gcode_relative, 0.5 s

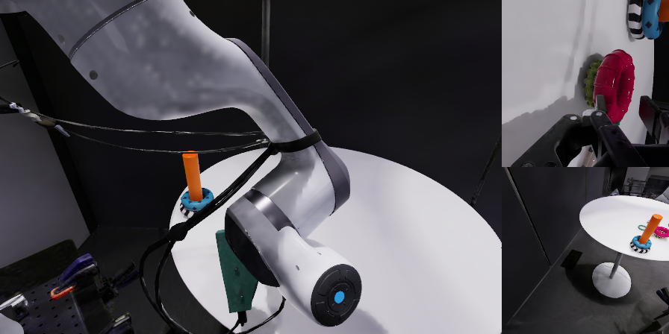R 502 -161 63, 36 78 -51, 23 46 86, 39. Camera 190 -492 494, 60 64 -48, 72 -69 -2

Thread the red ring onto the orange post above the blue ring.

G91 G1 X0.7 Y-0.5 Z-3.6 A0.0 B0.0 C-0.4 S38.0
